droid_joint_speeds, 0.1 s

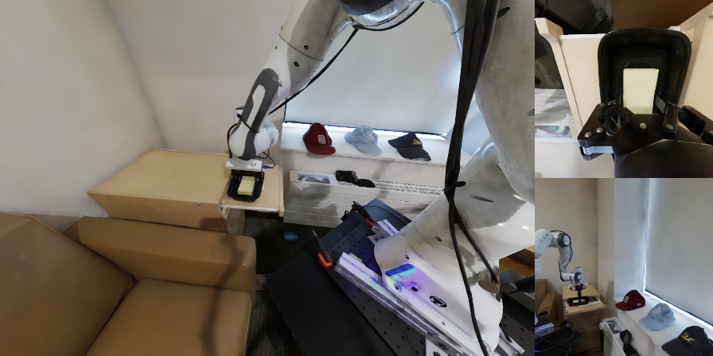R joints 14 44 1 -112 -2 156 54, 577 157 -4, 0 0 -100, 63 77 0, 76. Camera 72 400 480, 63 -45 -63, -54 -84 5

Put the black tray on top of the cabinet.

[-0.36, -0.50, 0.25, -0.55, 0.12, 0.27, -0.25, 0.12]
